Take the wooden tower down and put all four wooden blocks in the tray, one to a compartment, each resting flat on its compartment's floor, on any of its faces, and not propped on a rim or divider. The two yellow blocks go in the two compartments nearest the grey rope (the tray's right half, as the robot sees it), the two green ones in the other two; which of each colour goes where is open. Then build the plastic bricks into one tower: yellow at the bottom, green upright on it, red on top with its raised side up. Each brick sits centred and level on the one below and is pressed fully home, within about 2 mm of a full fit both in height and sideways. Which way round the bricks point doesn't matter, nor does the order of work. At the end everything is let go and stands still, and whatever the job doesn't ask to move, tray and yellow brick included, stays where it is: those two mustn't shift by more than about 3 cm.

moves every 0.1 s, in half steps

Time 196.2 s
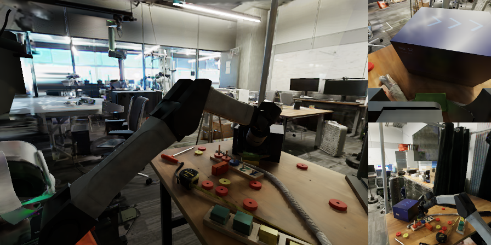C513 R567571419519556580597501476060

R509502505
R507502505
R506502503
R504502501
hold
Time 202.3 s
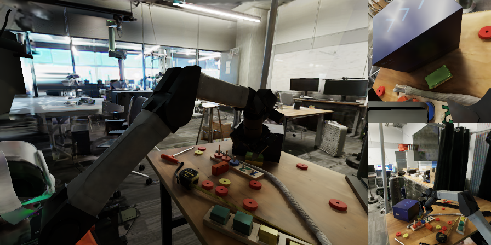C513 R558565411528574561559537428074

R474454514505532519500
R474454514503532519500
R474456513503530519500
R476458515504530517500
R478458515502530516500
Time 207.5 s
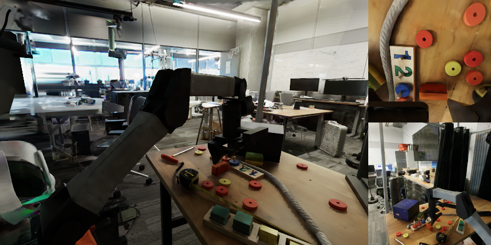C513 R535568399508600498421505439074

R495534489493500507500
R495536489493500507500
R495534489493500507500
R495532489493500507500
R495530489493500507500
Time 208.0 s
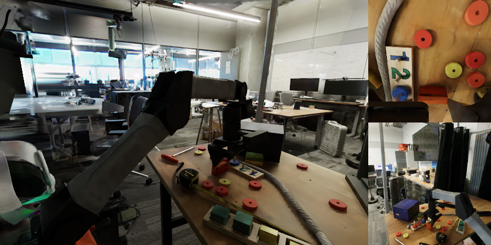C513 R535570399507600497421504439074

R495530489493500507500
R496530487495500507500
R498530488495500507500
R495530489493500507500
R493530491493500507500
R493528491495500507500
R495528491495500507500
R497502494498500502500
R500474498503500496500
R499476496
R499476494
R499486494500500500500
R497494494
R497500494498500502500
R497506494
R497512494497500504500
R497514494
R497518494495500505500
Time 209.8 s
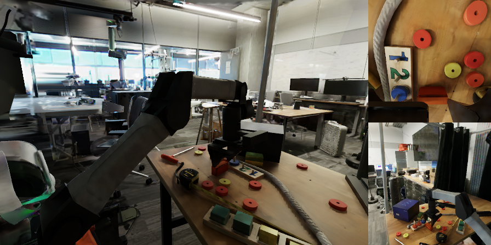C513 R534570399506600497421503439074

R497524494495500505500
R497530492495500507500
R497530492495500507500
R497530494495500505500
R497530494495500505500
R495530491495500507500
R495530491495500507500
R497530492495500505500
R497530492495500505500
R495530491495500507500
R495530491493500507500
R499508496498500502500
R500488500502500498500
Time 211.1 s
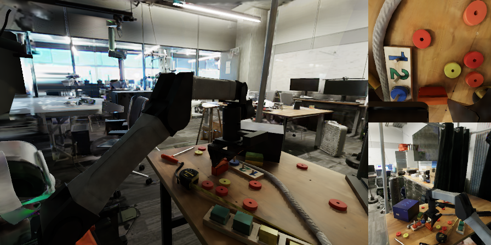C513 R534570399506600496421502439074

R500468500505500495500
R500448500507500491500
R499456496505500495500
R497462494
R497466494503498496500
R495472493502498498500
R497478494
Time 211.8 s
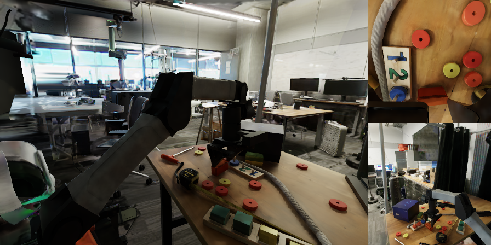C513 R534570398505600496421502439074

R499480494500500498500
R497480495
R499480496
R502478498
R502478498
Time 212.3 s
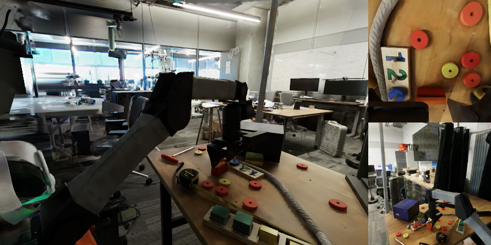C513 R533570398505600495421500439074

R502478498
R504478499
R504478501
R502480500
R502482502
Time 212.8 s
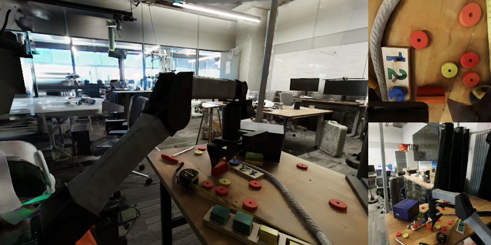C513 R533570398505600495421501439074

R500484500
R502486500
R500486500
R500486502
R500488502
R500494500
hold
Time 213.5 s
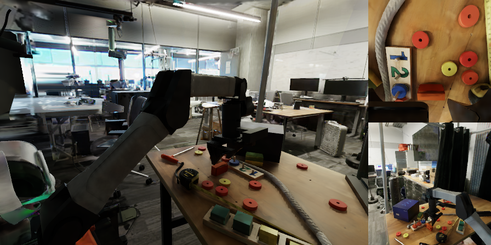C513 R534568398506600496421502439074

hold
hold
hold
hold
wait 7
R500510500500500502500
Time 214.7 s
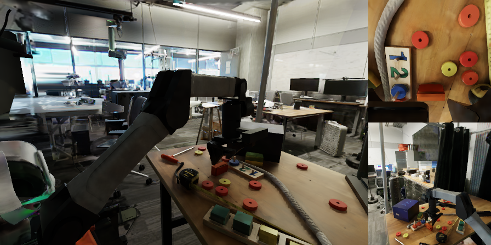C513 R534568398506600496421502439074

R498518498497500504500
R496522497495500505500
R496526499495500505500
R496530497495500505500
R496536497493500507500
R497542495493500509500
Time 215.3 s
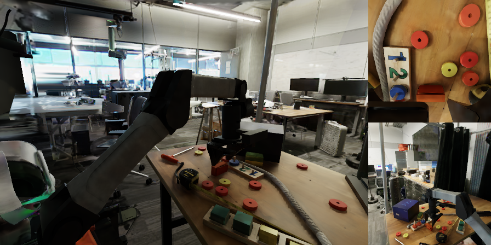C513 R533569398506600496421502439074

R498542498493500507500
R498540498493500507500
R496540497493500507500
R496540497493500507500
R496540497493500509500
R496540497493500509500
R498534498495500507500
R502516502
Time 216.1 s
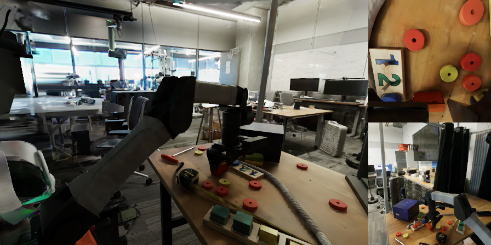C513 R533575397501600491421496439074

R503496505
R503494505
R503494505
hold
hold
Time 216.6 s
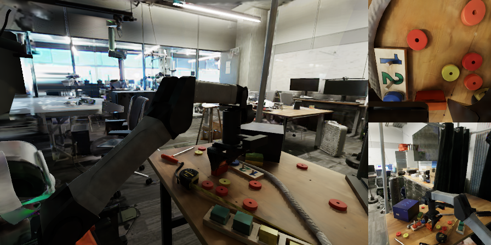C513 R533573397503600493421498439074

R498504500
R496504499
R498504500
R498502500
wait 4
R500500498500500500460
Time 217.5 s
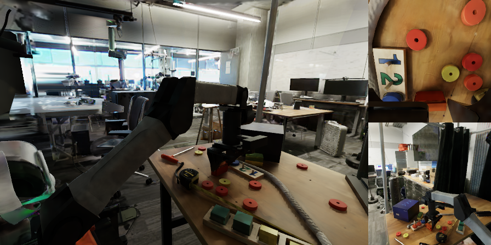C513 R533574397502600492421497439068

R500500500500500500460
R498500500500500500460
R498500500500500500460
R500500498500500500460
R500500498500500500460
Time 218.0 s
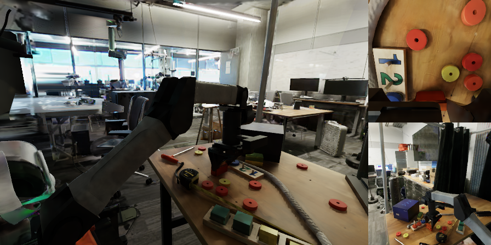C513 R533574397502600492421497439061

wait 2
R502474500505500495490
R504448503507500491490
R504438503510500489490
R505428505512500488490
R514424504514498484490
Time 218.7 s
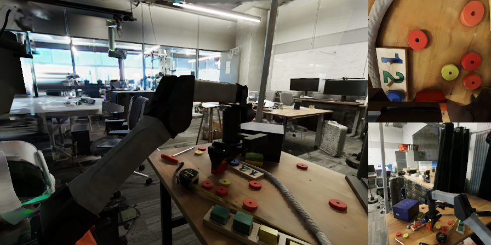C513 R533572397504600494421499438061

R520430503517494482490
R536432501521486479490
R547432494521478477490
R558430490524470475490
R558430490524466473490
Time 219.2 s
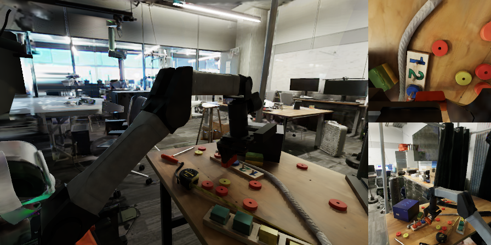C513 R543565399517598507429518431061

R554430489522462471490
R548434491520460471490
R544440488516460472490
R542444488514462472490
R540450485510462471490
